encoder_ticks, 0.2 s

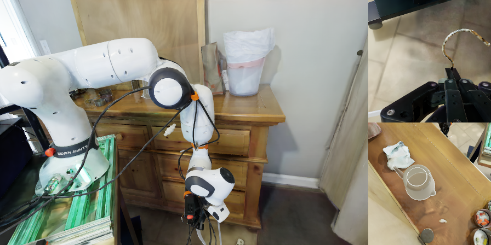R joints -14 83 0 -99 15 157 -10, 341 -80 -443, -39 21 -90, 34 94 7, 3. Camera 202 -590 352, 24 86 -45, 94 -32 -9
1886,2993,2048,927,2215,3831,1937,3

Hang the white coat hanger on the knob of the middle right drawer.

1863,3000,2082,917,2356,3796,1957,0
